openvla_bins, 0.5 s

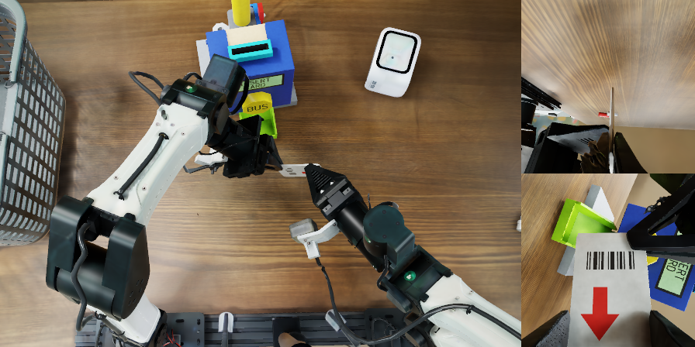R 99 6 778, -54 -66 53, -39 -36 -85, 53. L 27 -15 788, 65 36 67, 16 -92 35, 3. Camera 903, 0 -29 -96

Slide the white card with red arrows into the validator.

128 128 128 128 128 128 163 128 127 128 129 128 128 0
